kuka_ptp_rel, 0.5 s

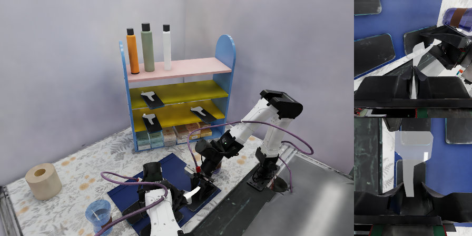R joints 56 86 35 6 -25 -23, 140 14 29, 1 75 -66, 100 0 0, 38. L joints -33 55 30 -33 28 -44, 123 107 87, 15 -65 -74, 0 -75 66, 1. Camera -201 457 750, 60 -59 -54, -70 -71 0

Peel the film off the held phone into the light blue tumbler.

R: PTP_REL {A1 0.07, A2 -6.15, A3 0.80, A4 -0.16, A5 0.19, A6 2.24}
R: GRIP(38.7)
L: PTP_REL {A1 7.49, A2 5.47, A3 20.24, A4 -26.35, A5 -9.52, A6 19.82}
L: GRIP(0.0)
